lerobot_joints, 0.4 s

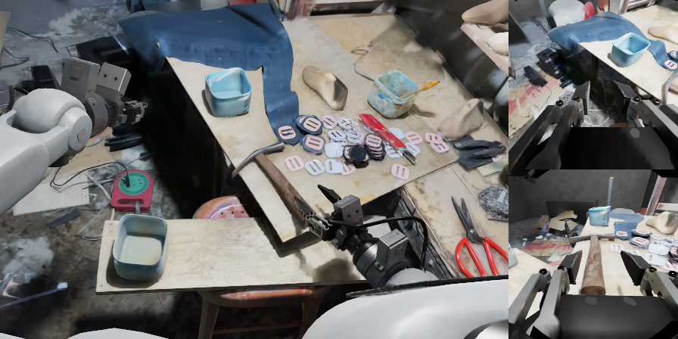R joints -80 71 6 102 9 1 0, 459 -42 70, 88 43 -22, 44 -90 -1, 62. L joints -10 -21 62 -94 -82 17 -4, 628 314 178, 73 -29 -62, -37 -93 0, 37. Camera -10 194 838, 57 -13 -81, -10 -99 9
{"right_j1.pos": -79.8, "right_j2.pos": 70.5, "right_j3.pos": 6.4, "right_j4.pos": 101.7, "right_j5.pos": 8.8, "right_j6.pos": 1.1, "right_j7.pos": 0.0, "right_grip.pos": 63, "left_j1.pos": -9.8, "left_j2.pos": -20.8, "left_j3.pos": 61.7, "left_j4.pos": -94.2, "left_j5.pos": -81.6, "left_j6.pos": 17.5, "left_j7.pos": -4.1, "left_grip.pos": 37}

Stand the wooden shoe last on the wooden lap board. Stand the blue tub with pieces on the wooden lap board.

{"right_j1.pos": -74.0, "right_j2.pos": 68.2, "right_j3.pos": 9.0, "right_j4.pos": 106.5, "right_j5.pos": 12.9, "right_j6.pos": -12.4, "right_j7.pos": -1.4, "right_grip.pos": 69, "left_j1.pos": -9.8, "left_j2.pos": -20.8, "left_j3.pos": 61.7, "left_j4.pos": -94.2, "left_j5.pos": -81.6, "left_j6.pos": 17.5, "left_j7.pos": -4.1, "left_grip.pos": 38}
